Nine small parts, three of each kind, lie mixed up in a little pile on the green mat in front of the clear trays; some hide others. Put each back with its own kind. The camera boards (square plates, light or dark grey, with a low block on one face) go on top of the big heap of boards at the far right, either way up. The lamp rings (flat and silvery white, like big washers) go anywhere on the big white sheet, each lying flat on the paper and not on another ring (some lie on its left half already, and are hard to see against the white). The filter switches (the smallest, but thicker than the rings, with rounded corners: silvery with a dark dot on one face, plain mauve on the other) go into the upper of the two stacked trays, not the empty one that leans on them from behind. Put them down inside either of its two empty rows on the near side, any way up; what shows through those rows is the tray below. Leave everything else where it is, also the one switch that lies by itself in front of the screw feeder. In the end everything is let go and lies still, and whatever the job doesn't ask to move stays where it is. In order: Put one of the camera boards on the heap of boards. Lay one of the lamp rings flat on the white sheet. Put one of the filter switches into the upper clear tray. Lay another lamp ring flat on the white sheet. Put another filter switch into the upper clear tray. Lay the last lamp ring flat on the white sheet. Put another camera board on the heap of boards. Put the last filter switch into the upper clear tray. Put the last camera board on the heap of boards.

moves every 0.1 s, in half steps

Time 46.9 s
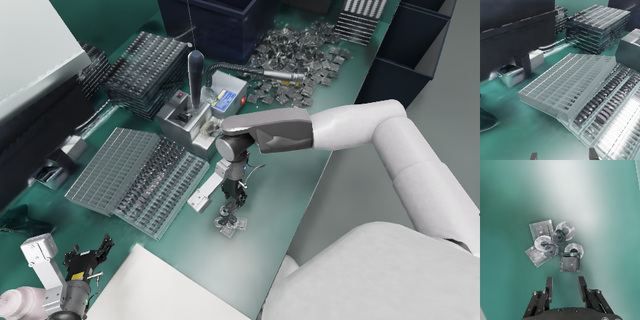C561 R494700323497599484431510571034e574621337 L404680288477559577595497531071e475669184

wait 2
R497516503508500499500
R499532504517500498500
R501544498519500495500
R500548497521500494500e468496497
R499546494514498496500e473496498
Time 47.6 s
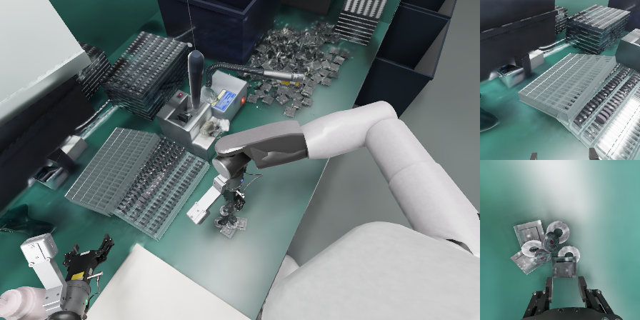C561 R493709324499600499431500573034e570622336 L404680288477559577595497531071e475669184

R502540501507498498500
R502528501
R503522497
R501516498
R501516498
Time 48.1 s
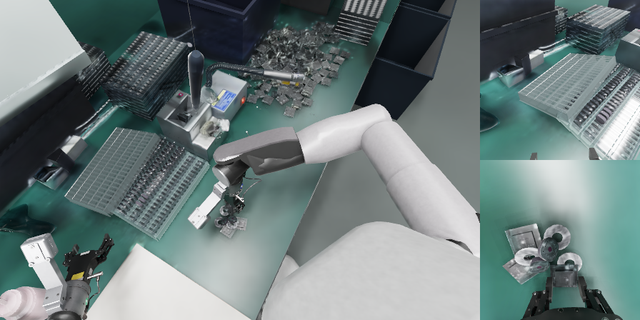C561 R493714324500600501431499572034e568624335 L404680288477559577595497531071e475669184

R501510498
R501504498e496492502
R500502500500500500480e496490502
R500500503500500500480
R502500501500500500486
